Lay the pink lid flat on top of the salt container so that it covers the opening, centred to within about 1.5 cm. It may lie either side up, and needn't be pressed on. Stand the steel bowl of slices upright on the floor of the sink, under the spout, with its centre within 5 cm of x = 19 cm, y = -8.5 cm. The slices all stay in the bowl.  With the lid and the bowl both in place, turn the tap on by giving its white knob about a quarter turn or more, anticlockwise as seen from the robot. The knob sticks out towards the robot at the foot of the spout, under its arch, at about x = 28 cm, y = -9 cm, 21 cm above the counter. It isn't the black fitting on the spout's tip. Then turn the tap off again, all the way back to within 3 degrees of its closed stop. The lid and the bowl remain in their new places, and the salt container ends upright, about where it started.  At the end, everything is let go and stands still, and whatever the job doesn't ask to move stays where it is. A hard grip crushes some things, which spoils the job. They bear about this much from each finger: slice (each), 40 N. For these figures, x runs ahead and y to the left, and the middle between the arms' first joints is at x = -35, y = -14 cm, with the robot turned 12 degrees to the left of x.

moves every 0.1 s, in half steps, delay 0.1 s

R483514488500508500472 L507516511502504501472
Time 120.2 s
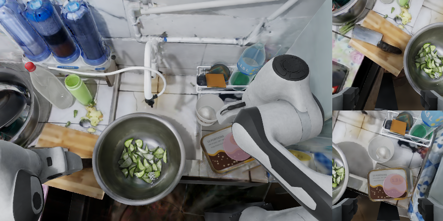C568 R561676317499600503596501528078e595594204 L421678272502600501595498531078e455593162

R466528476499514497472 L512532521502508501472
R435554454499522496487 L524564540504512501487
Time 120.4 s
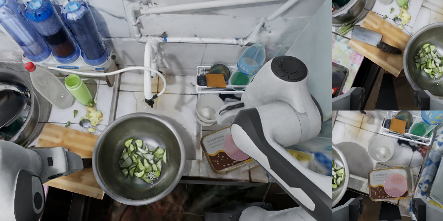C568 R559678315499600502597500524052e594594204 L422680273501600502596498529052e455593163

R418566444499530496508 L530580553504516501509
R411576440499534496500 L535590559506518502500
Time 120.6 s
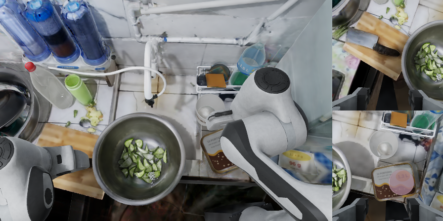C568 R552684310501600502599499515050e593594204 L424687277501600503597499524050e453590169

R411574444499534496500 L533586558506518500500
R413572445499534497500 L531582557508518501500
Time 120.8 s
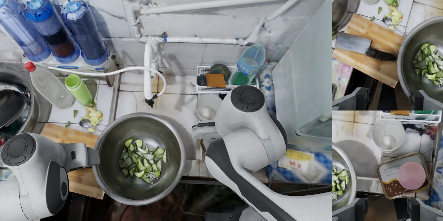C568 R543692303503600501600497502050e592593205 L428696283500600505599499517050e450588179

R412572442499534497500 L532584555506520502500
R413572440499534496500 L532580555506518502500
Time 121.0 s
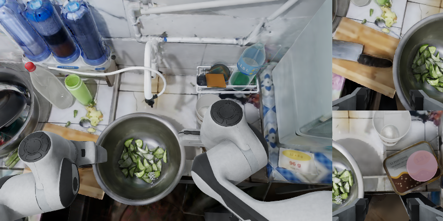C568 R534699297504600500599496489049e589591209 L431705289500600507600499510050e447587190

R412572442499532496500 L529574552504516501500
R415568445499530497500 L517548536504510501500
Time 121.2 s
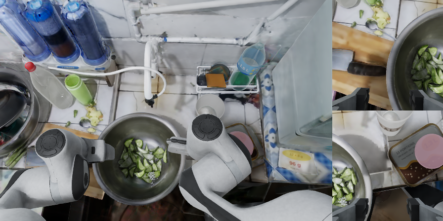C568 R526706291506600499597494477049e584589215 L435713294500600509600500503050e446587202

R420564449499530497500 L511530523502506501500
R444546466499522497500 L503508510
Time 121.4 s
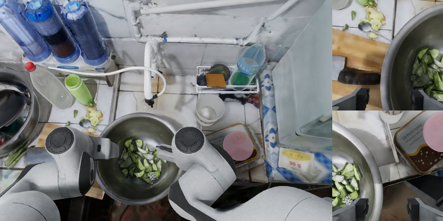C568 R517713285507600498594493466049e579588222 L436718297500600510600500500050e445588209

R462528481499512497500 L502504505
R488510498501506498500
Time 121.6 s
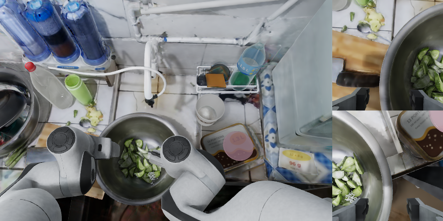C568 R512718281508600496591492460049e575588227 L436719298500599510600500499050e445589210

R494504498
hold
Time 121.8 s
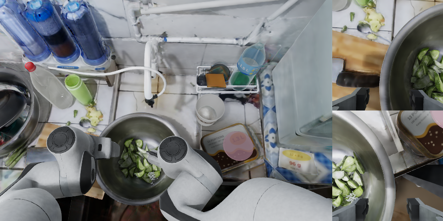C568 R511718281508600496591491459049e573588229 L436719298500599510600500499050e445589210

hold
hold
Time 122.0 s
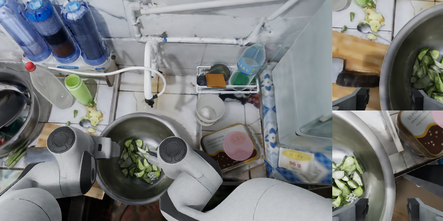C568 R511719281508600496591491459049e573588229 L436719298500599510600500499050e445589210

hold
hold
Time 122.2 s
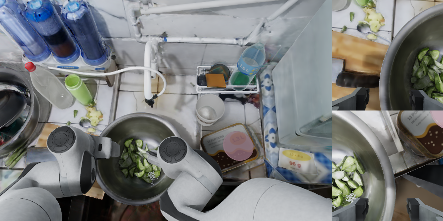C568 R511719281508600497591491459049e573588229 L437719298500599510600500499050e445589211

hold
R500508500500500500495 L500508500500500500495
R500518500500500500495 L500516500500500500495
R500534500500500500495 L498532499500500500495
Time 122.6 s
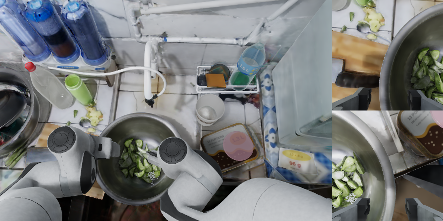C568 R511719281508600497591491459044e573588230 L437720298500599510600500499044e445589212

R500544500 L498540499
R500546500 L497542501
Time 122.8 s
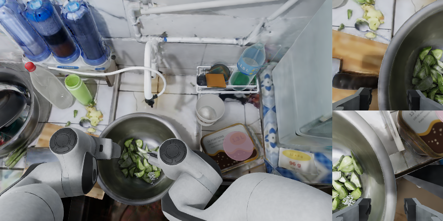C568 R511723281508600497591491459041e571588234 L437723298500600510600500499040e444590215

R499542502 L496538501
R499528502500500500495 L496524501500500500495
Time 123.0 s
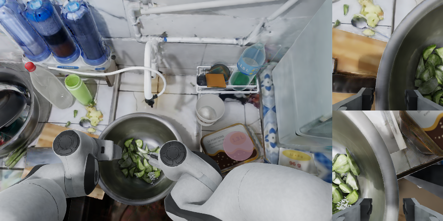C568 R511728281508600497591491459040e569588240 L437728298500599510600500499039e443591219

R499516502500500500495 L496514501500500500495
R499504502500500500495 L497504501502500501495
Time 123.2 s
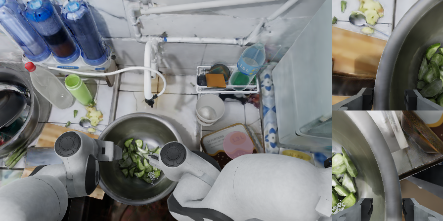C568 R512730281508600497591491459035e567589245 L436730298500599510600500499034e443592222

R496502501499500502495 L500502500500500500495
R498502499499500502495 L501500498500500500495
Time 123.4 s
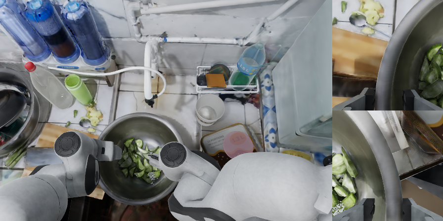C568 R512731281508600497591491459032e567589245 L436730298500599511600500499031e443592222

R497502501499500502495 L501500498500500500495
R498500499500500500495 L505500498500502500495
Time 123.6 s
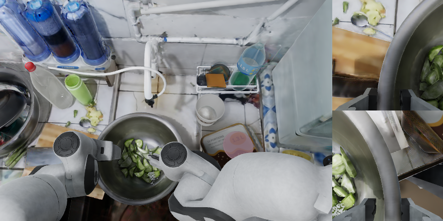C568 R512731281508600497591491459029e567589245 L435730298500599511600500499026e442593222

R498500499500500500495 L503500497500500500495
R498500499500500500495 L505500498500500500495
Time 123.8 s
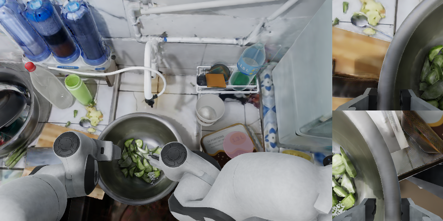C568 R512731281508600497591491459029e567589245 L435730298500599511600500499025e442593222

R498500499500500500508 L505500498500500500508
L505500498
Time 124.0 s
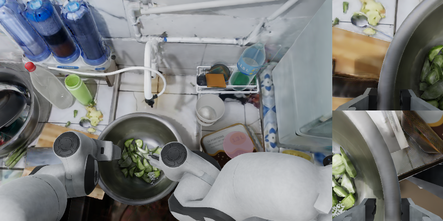C568 R512731281508600497591491458029e567589245 L435730298500599511600500499025e442593222

L505500498
L505500498
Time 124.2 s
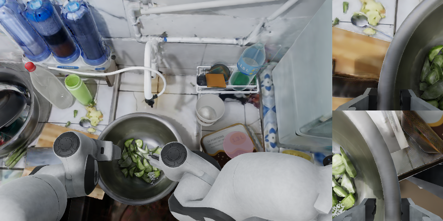C568 R512731281508600497591491458029e567589245 L435730298500599511600500499025e442592222

L505500498
L505500498
L505500498
L505500498
R500496500500500500504 L502496501498500499504
R501492503 L499492504
R504482508 L499482508
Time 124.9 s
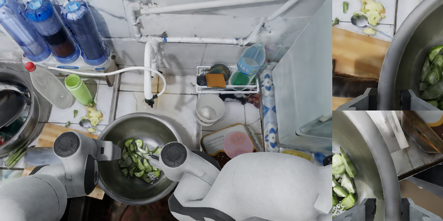C568 R512731281508600497591491458029e567589245 L435730299500599510600500500025e442592222

R504472512 L500472513
R508474537 L507474536
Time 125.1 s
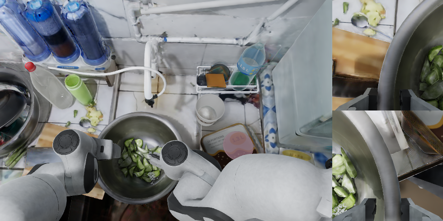C568 R512729282507600497591492458029e568589243 L435729299500600510600500500025e443592222

R514482558 L509480558
R520494583 L516494584
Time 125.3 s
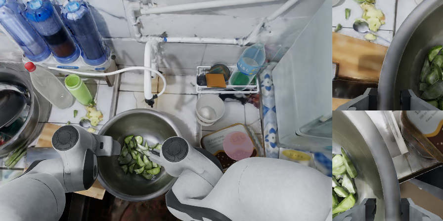C568 R512727286507600497591492458029e569588242 L436726303500599510600500500025e443592222

R519500591 L517500593
R517502593 L514502596
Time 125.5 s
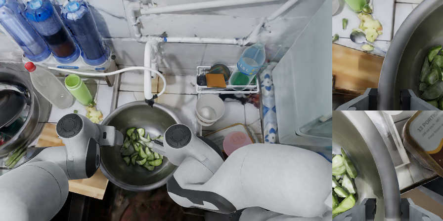C568 R514726295507600497591492458029e569589246 L438726312500599510600500500025e443594226

R517502593 L514500594
R516510584 L513510585
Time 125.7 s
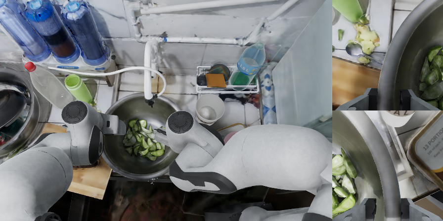C568 R516727305507600497591492458029e570590253 L440726322501599510600500500025e443597233

R516520575 L513520579
R512536563 L509534567
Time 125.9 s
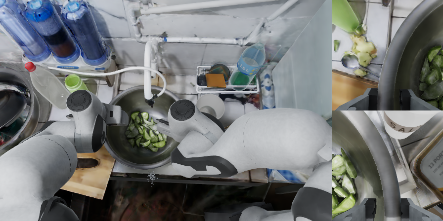C568 R518728313507600497591492458029e570592260 L441728330501599510600499500025e443601238

R509544558 L506540561
R506546544 L503544547
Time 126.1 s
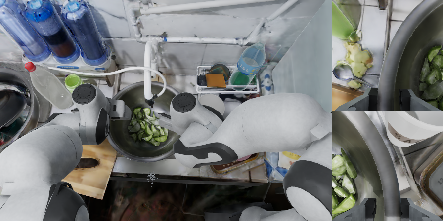C568 R519733319507600496591492458029e570595268 L443732336501600510600499500025e443606244

R506544538 L503542541
R504536525 L501534528
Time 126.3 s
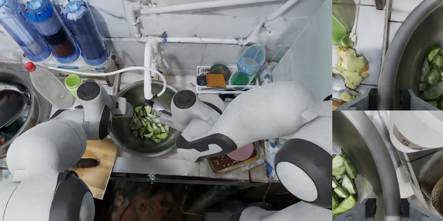C568 R520738324507600496591492458029e570598275 L444738341501600510600499500025e443610250

R502534518 L499530521
R501526509 L498524512
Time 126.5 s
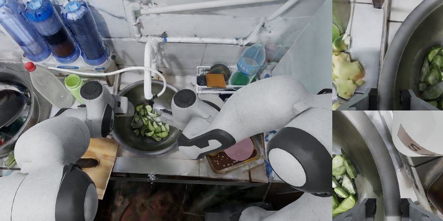C568 R520742326507600496591492458029e569601279 L444742343501600510600499500025e443614253

R500522506 L497520509
R499512504 L495510507
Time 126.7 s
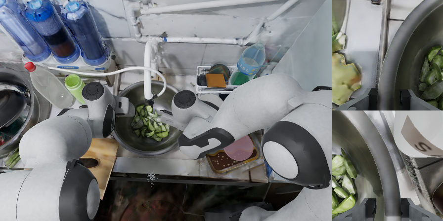C568 R521745327507600496591492458029e568603282 L444745344501600509600499500025e443616255

R499506502 L495504507
L496500505
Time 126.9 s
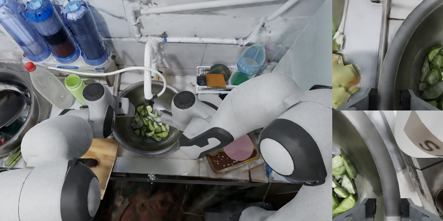C568 R520746327507600497590492458029e567604283 L444746344501600510600499500025e443617255

L497500503
L497500503
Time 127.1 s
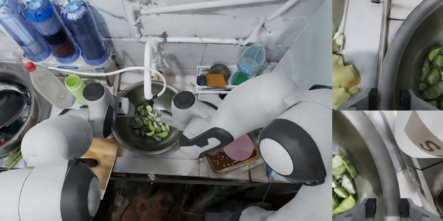C568 R520746327508600497590492458029e567604283 L444746344501600510600499500025e443617255

L497500503
L497500503
L497500503
L497500503
L497500503
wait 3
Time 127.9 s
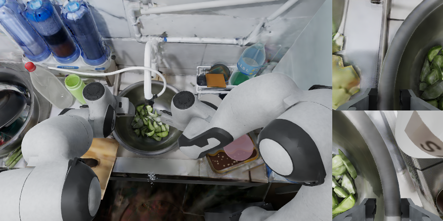C568 R520746327508600497590492458029e567604283 L444746344500600510600500499025e443617256

R502500501498500499517 L497500501502502501521
R502500501498500499517 L497498501502500501521
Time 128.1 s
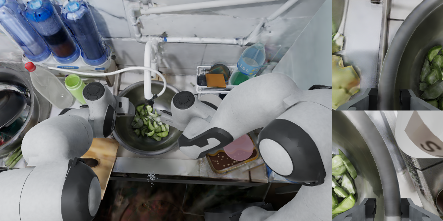C568 R520746327508600497591491459031e567604283 L444746345500599510600500499028e443617256

R499498502499502502512 L499500497500498500514
R496494505 L504498495
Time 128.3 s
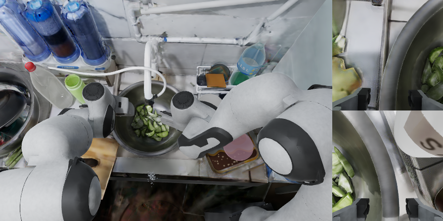C568 R521747327509600496591490459047e567604283 L443746345500599511600500499047e443617256

R500476500 L505478493
R502456501 L501456490
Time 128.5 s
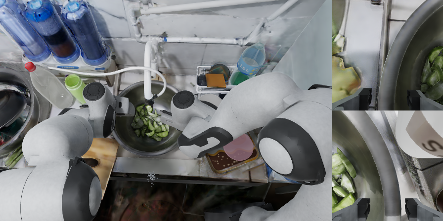C568 R520746327508600496591491459045e568603282 L444746345500599511600500499044e443617255

R505422504503498499514 L516434472499494497500
R509404505503496497514 L533430454499488497500
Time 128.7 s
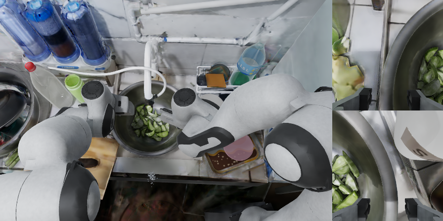C568 R521741328508600497591492459048e569600278 L444740344500599511600500500044e444613252

R523392520508486494508 L563448427497476497500
R535392533511478491500 L584462410497466497500
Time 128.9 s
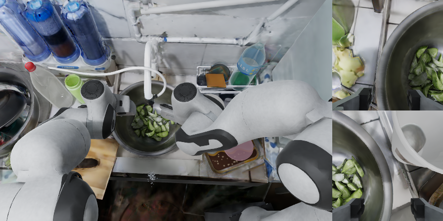C568 R522730329509600499592491462060e571596270 L448734339501600510600499506044e445607247

R546392545516476491500 L593472403497462497500
R547392548516474491500 L588470405499462497500
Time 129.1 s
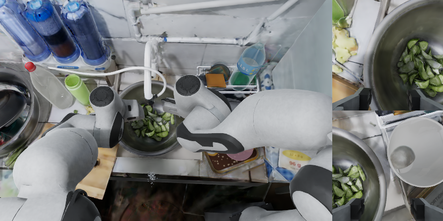C568 R526719334512599506595490470060e573591260 L458730329501600508598498520044e449602240

R547390548517472489500 L586470411497462497500
R545392547516470484500 L591472415498462495500
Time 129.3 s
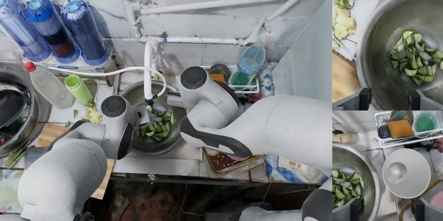C568 R530707339515598513597488479060e574589252 L467727320501600507594497533044e453598233

R538392549512470477500 L601476429498460495500
R534392550510472472500 L603480440496456494500
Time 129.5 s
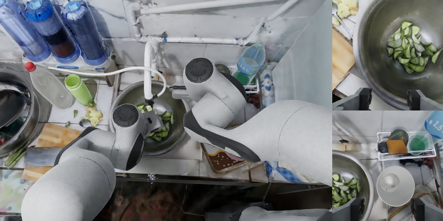C568 R535696344519596521598483489060e575588245 L477724312502600507588495547044e455595227

R527392550505472466500 L615486461495452496500
R526394547505470461500 L620490472496452494500
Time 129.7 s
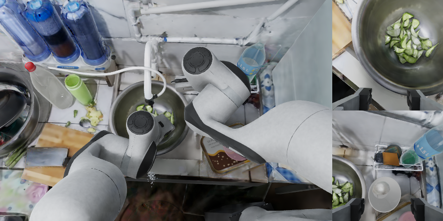C568 R538684349527593526596472499060e576587241 L489723306503600505579495561044e458594224

R520394545505470455500 L627496487496452494500
R516394546506472453500 L627502495496450494500
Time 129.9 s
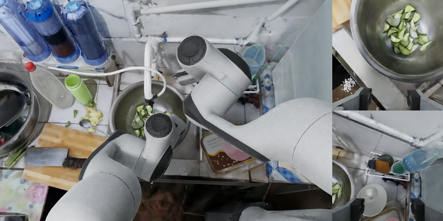C568 R541673354537587532590458510060e576587239 L502721303504600505566494575044e461594223

R516394546504472451500 L629506506495452496500
R515396549502472452500 L630504509495454496500
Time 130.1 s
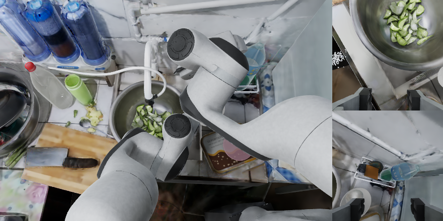C568 R543662358548579538580442518060e576587239 L515722303505600504551494586044e466596225

R515396549504472453500 L628508515495456496500
R515396549504470453500 L627510518495458496500
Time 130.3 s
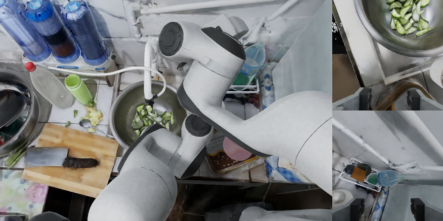C568 R544651363557569544566429526060e575587240 L529722304507600503535495593044e471599228

R516400546503472454500 L628514523495458496500
R515404543502474456500 L629512524497460497500
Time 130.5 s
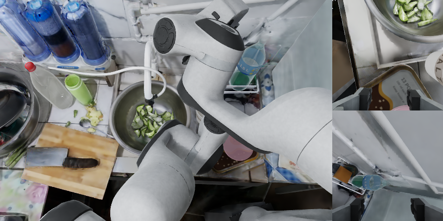C568 R546640368563558552549419531060e575587241 L542723305508600503520496598044e477604231

R510432531502482469500 L629512525497460497500
R505458521502488482500 L629512525495460496500
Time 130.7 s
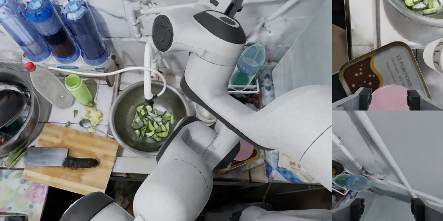C568 R547631372566548558534412534060e575587241 L556724308509600503505497600044e484610234

R501486509501496492500 L622512525495462496500
R501494504 L616512525497464497500
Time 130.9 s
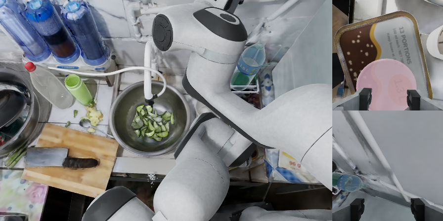C568 R548628373566544560528411535060e575587241 L569726310511599503490498600044e491616236

R499500502 L583508518498474499500
L555504513498484499500
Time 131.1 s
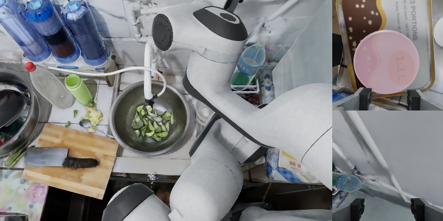C568 R548627374566544561528410535060e575587241 L581727312511599503478499598044e497623238

L518500508498492499500
L502498505
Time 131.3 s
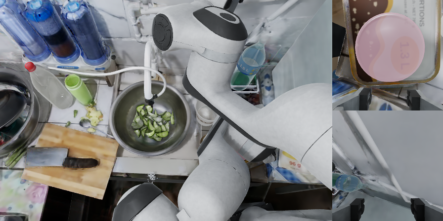C568 R548627374566544561528410535060e575587241 L585727313511599503474500596044e499627238

hold
hold
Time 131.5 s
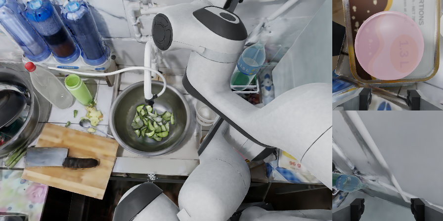C568 R548627374566544560528410535060e575587241 L585727313511599503473500596044e500627238

hold
L504514501500496500500
L507530505500492500500
L511538506502490501500
